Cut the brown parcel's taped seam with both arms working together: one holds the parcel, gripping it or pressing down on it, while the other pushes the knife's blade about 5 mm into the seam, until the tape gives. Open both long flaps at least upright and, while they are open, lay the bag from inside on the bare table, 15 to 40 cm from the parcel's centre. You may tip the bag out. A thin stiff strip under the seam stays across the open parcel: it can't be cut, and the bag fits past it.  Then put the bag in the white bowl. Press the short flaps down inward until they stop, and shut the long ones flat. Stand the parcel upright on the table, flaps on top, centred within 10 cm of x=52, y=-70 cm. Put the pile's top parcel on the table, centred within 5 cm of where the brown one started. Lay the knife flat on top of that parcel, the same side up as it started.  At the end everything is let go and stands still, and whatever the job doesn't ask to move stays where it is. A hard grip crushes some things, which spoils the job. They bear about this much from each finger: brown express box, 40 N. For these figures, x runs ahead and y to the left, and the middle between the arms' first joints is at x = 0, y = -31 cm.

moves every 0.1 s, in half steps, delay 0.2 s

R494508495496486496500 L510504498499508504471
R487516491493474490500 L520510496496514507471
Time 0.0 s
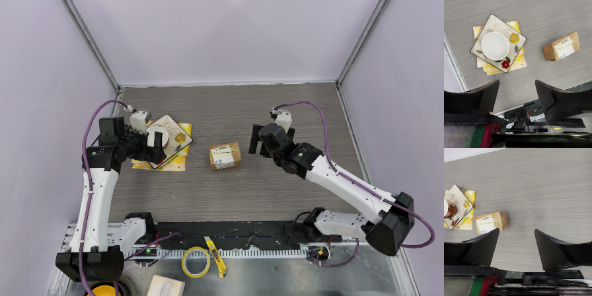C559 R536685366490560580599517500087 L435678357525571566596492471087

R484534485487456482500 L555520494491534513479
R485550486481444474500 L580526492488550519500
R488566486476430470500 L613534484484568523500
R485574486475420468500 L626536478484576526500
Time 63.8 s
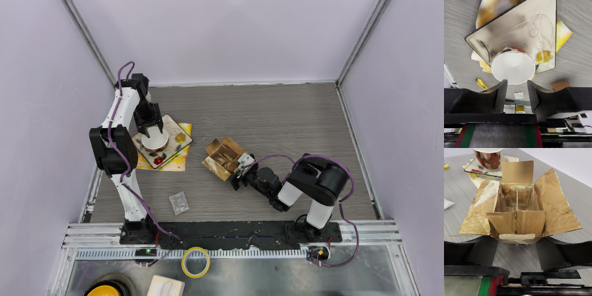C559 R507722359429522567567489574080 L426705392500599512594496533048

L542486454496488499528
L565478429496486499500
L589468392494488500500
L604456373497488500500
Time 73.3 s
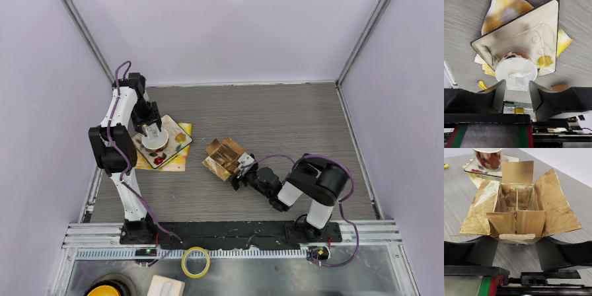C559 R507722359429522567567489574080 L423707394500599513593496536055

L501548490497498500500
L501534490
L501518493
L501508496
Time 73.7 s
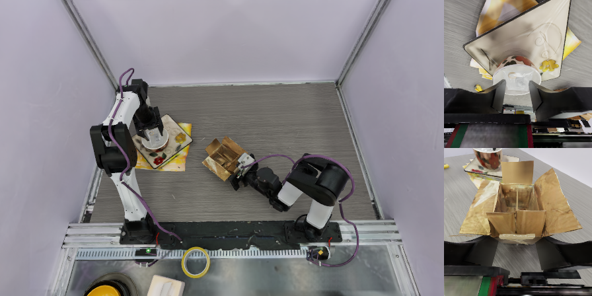C559 R507722359429522567567489574080 L423714393500599512593496536055

L501508493
L501506490
L501502493
hold
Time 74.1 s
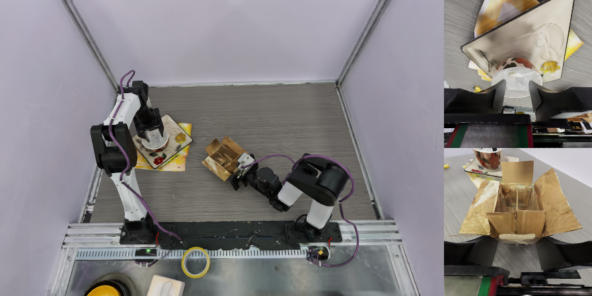C559 R507722359429522567567489574080 L423716393500599512593496536055

L499496499
hold
hold
hold
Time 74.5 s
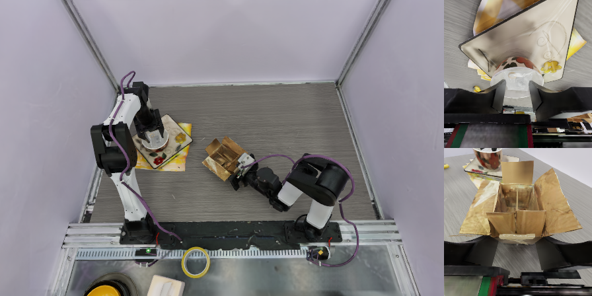C559 R507722359429522567567489574080 L423716393500599512593496536055

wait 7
L500498500500500500516
L500498500500500500516
L500498500500500500513
hold
hold
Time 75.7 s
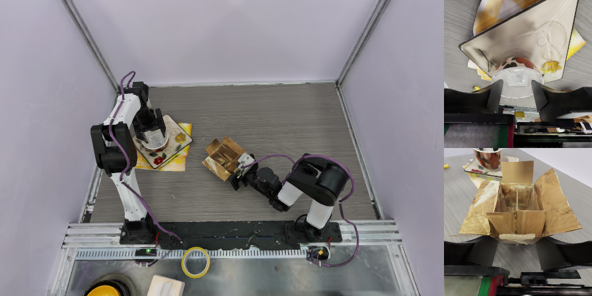C559 R507722359429522567567489574080 L423716393500599512593496536069

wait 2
L500498497499500499500
L501498493
L501490487494500500500
L502482483493500499500
L502460486493502499500
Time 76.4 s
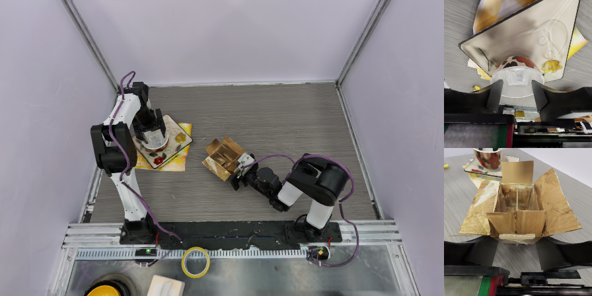C559 R507722359429522567567489574080 L423716392500599511593496536070

L504438496497504497500
L516416515508514494500
L528410523515524489500
L560430512515542481500
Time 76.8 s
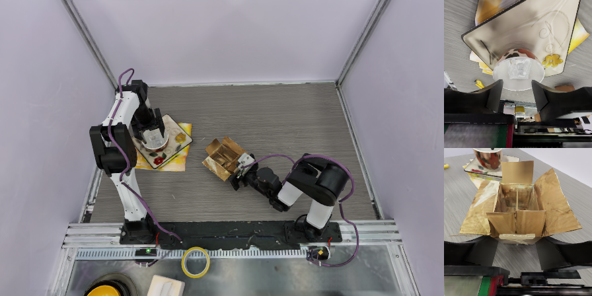C559 R507722359429522567567489574080 L423711390500600508593497536070

L588446502516560477500
L617468491516574471500
L635482486517584467500
L639494482517588464500
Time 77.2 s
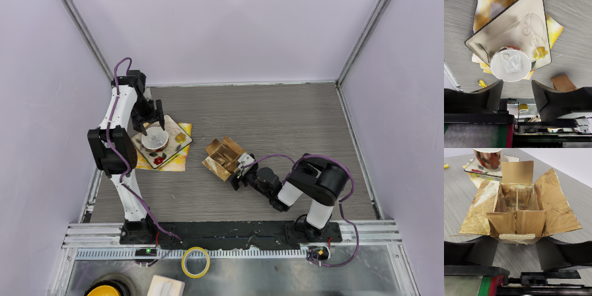C559 R507722359429522567567489574080 L429701392508599515597489521070

L639502482517590464500
L635504486517588464500
L635502489518586462500
L621502489517576467500
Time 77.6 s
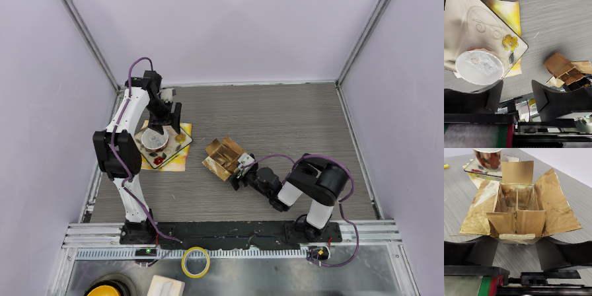C559 R507722359429522567567489574080 L447698388528595513595475482070

L609506491514566470500
L585510497510550477500
L564512502506538481500
L544514508502524486500
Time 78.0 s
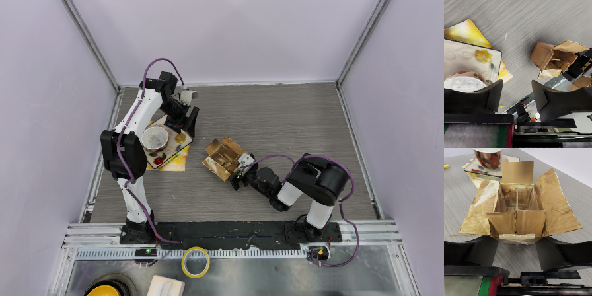C559 R507722359429522567567489574080 L463697385543590507580466450070

L533516511501516487500
L526516513501512490500
L525512512501510490500
L523512513501510490500
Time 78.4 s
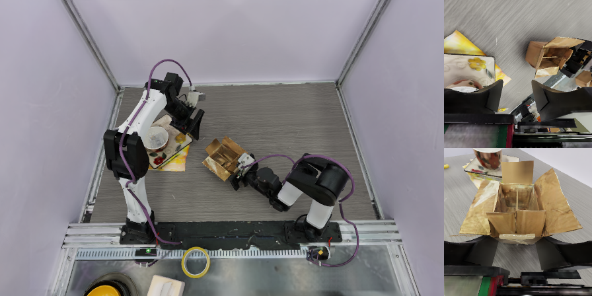C559 R507722359429522567567489574080 L467697384547588504574464443070

L523512513500508492500
L520512513501506493500
L515506511503504494500
L509498505
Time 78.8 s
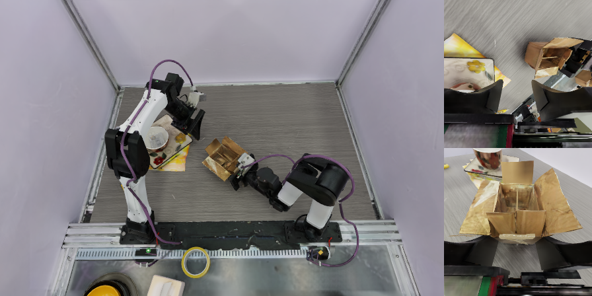C559 R507722359429522567567489574080 L468699385548587503572462441070

L506496503
hold
hold
hold
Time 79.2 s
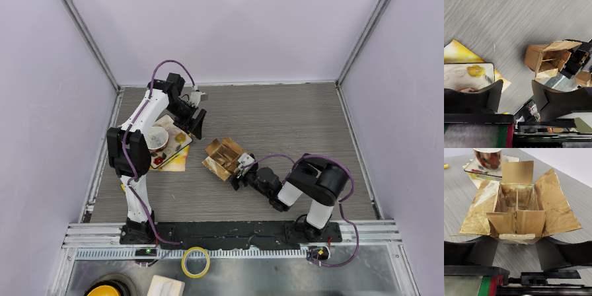C559 R507722359429522567567489574080 L470699386551586503570461440070

hold
L513510498501498501460
L527520497503496500460
L538532489503496500460
L537542474499496501469
